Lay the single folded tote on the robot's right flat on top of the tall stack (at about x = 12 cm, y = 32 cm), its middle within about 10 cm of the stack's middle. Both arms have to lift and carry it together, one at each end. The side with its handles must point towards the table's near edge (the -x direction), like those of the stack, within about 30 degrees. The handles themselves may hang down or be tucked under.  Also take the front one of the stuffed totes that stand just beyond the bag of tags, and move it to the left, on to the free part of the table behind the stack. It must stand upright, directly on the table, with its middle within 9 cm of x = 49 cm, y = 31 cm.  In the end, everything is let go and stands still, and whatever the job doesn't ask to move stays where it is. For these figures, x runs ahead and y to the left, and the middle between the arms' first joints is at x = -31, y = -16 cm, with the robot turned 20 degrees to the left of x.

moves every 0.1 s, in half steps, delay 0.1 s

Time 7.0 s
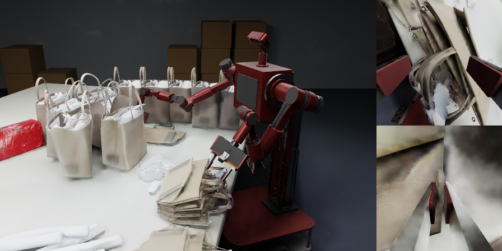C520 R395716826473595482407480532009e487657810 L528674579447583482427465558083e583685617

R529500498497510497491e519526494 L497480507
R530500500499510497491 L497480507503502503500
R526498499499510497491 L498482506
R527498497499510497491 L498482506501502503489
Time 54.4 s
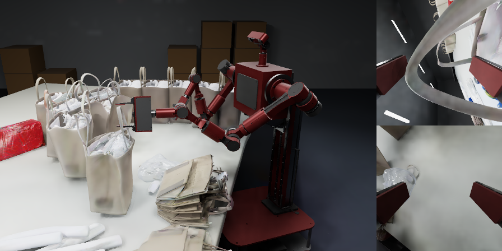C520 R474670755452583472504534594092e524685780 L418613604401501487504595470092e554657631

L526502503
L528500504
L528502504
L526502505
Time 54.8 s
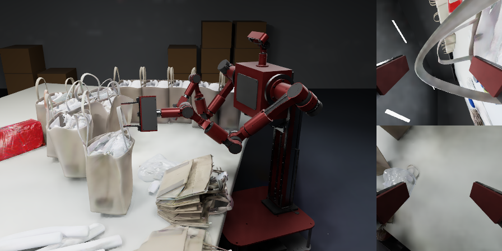C520 R474670755452583472504534594092e524685780 L424613604401501487505595470092e556661632

L526500505
L518500504
L515494501
L518484503
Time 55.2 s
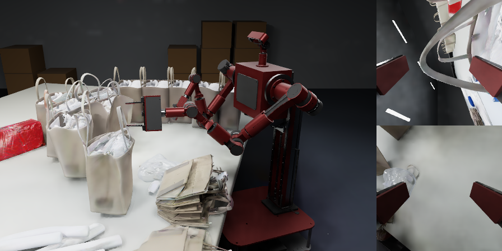C520 R474670755452583472504534594092e524685780 L429612605401501487505595470092e558663633

L520480503
L518482503
L518482503
L520480503
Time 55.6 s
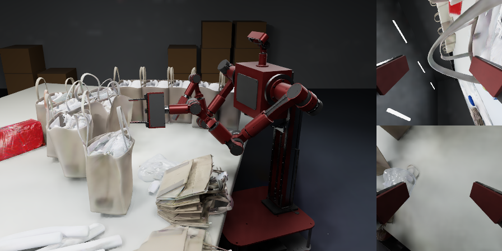C520 R474670755452583472504534594092e524685780 L433608605401501487505595470092e558664634

L519480505
L518480504
L512488502
L504496501
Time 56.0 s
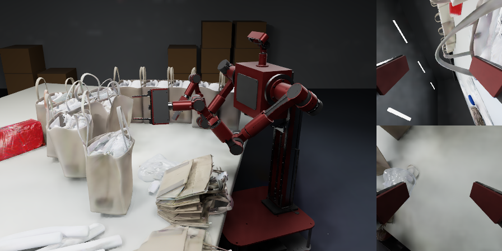C520 R474670755452583472504534594092e524685780 L436605606401501487505595471092e558663634

hold
hold
hold
hold
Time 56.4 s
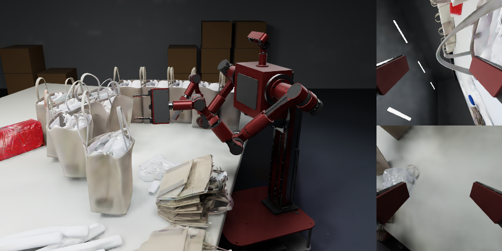C520 R474670755452583472504534594092e524685780 L437604606401501487505595471092e558663634

hold
hold
hold
hold
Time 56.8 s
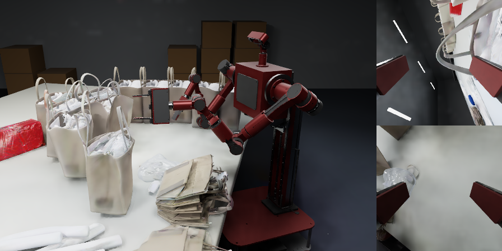C520 R474670755452583472504534594092e524685780 L437604606401501487505595471092e558663634

hold
hold
hold
hold
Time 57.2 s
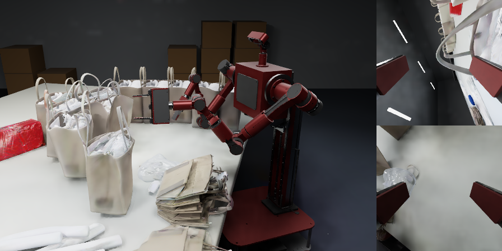C520 R474670755452583472504534594092e524685780 L437604606401501487505595471092e558663634

done
